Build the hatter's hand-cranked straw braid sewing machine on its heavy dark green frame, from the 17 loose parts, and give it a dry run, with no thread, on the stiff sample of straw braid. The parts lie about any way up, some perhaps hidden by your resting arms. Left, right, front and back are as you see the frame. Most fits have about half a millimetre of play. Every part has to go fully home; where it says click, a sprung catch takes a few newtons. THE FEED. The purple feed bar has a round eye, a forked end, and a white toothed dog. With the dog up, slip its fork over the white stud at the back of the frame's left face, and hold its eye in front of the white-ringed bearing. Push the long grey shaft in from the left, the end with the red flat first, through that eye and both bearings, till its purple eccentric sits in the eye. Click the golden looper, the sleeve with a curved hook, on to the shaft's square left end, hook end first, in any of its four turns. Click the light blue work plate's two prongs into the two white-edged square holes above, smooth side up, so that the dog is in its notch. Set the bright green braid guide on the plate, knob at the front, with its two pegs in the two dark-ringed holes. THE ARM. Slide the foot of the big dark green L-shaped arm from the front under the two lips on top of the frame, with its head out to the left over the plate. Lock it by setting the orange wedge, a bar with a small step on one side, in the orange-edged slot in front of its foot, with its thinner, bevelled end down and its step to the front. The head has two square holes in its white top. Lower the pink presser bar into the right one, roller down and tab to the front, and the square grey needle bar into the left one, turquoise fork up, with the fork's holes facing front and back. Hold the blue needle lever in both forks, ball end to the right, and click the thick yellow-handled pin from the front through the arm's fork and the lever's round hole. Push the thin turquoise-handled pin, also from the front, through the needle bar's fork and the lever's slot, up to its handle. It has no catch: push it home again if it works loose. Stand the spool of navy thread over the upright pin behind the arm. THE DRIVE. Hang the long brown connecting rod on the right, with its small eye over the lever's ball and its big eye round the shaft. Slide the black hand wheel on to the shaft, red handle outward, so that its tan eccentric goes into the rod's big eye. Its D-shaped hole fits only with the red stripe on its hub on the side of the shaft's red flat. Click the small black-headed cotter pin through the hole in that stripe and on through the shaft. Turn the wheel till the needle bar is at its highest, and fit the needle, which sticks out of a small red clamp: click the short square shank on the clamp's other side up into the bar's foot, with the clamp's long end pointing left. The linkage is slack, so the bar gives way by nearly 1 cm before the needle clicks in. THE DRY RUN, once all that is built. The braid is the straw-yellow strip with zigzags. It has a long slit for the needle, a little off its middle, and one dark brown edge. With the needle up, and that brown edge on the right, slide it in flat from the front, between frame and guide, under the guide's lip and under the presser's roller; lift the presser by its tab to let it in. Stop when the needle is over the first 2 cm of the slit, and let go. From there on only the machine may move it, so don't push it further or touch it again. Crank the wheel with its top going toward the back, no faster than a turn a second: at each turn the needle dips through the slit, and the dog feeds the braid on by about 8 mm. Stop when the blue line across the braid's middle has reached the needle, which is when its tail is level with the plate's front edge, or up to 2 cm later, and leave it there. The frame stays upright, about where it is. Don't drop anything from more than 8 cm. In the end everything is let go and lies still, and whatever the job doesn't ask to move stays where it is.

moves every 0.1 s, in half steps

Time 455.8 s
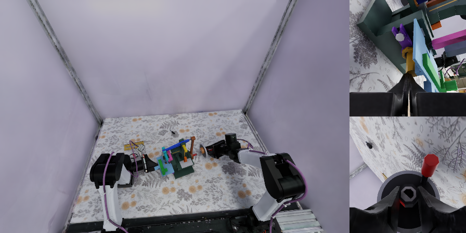C545 R546704379454567558525573436026 L478704353595503532516409461000

R493490489501498506490
R493492493
R494494497
R496500498
R498504498
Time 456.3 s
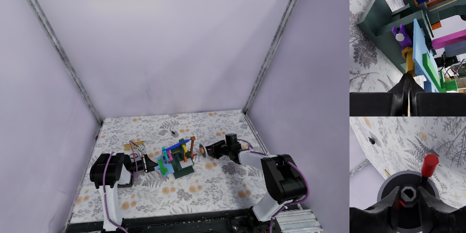C545 R545703378451565558524574437026 L478704353595503532516410461000

R500504498
R500504498
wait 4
R494506497
R488510495
R488510495
R490510497
R494512501
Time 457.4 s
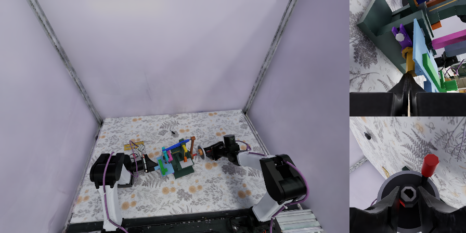C545 R542704376450565557524574437026 L478704353595503532516410461000

R494512501
R492512501
R492512503
R497510506
R501510506
